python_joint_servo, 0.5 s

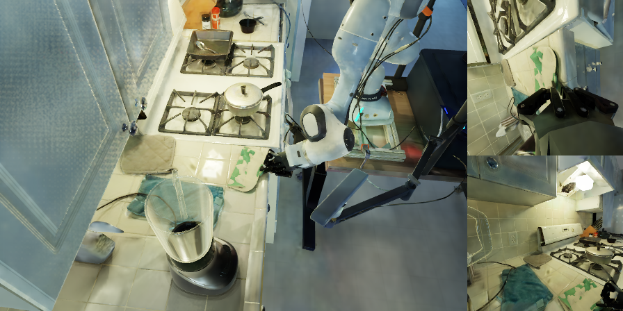R joints 64 23 -5 -129 -78 139 51, 385 409 22, 68 -15 -72, -70 16 -70, 9. Camera 401 1146 967, 8 -64 -77, -99 -12 -1
arm.servo_j([1.110, 0.403, -0.095, -2.258, -1.369, 2.425, 0.883])
arm.gripper.move(0.009)

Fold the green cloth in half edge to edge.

arm.servo_j([1.103, 0.401, -0.089, -2.247, -1.358, 2.412, 0.868])
arm.gripper.move(0.000)
